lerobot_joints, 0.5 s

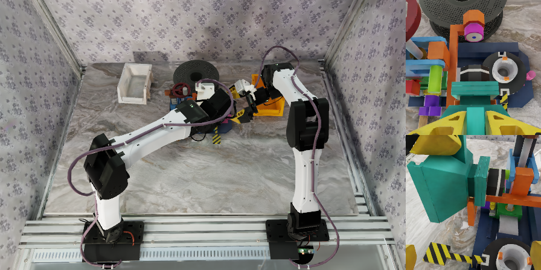R joints 7 132 112 -81 -70 -104, 398 -96 158, -18 92 -34, 98 20 1, 80. L joints -54 108 96 -48 -35 -42, 358 -2 199, 71 3 -70, 2 -100 -3, 10. Camera -161 -6 947, 49 1 -87, -1 -100 -1
{"right_j1.pos": 7.2, "right_j2.pos": 131.7, "right_j3.pos": 111.7, "right_j4.pos": -81.3, "right_j5.pos": -70.3, "right_j6.pos": -104.0, "right_grip.pos": 86, "left_j1.pos": -54.0, "left_j2.pos": 108.0, "left_j3.pos": 96.4, "left_j4.pos": -47.6, "left_j5.pos": -35.4, "left_j6.pos": -42.5, "left_grip.pos": 11}

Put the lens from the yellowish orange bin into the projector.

{"right_j1.pos": 7.2, "right_j2.pos": 131.7, "right_j3.pos": 111.7, "right_j4.pos": -81.3, "right_j5.pos": -70.3, "right_j6.pos": -104.0, "right_grip.pos": 86, "left_j1.pos": -54.2, "left_j2.pos": 107.4, "left_j3.pos": 93.7, "left_j4.pos": -45.0, "left_j5.pos": -35.6, "left_j6.pos": -42.6, "left_grip.pos": 0}
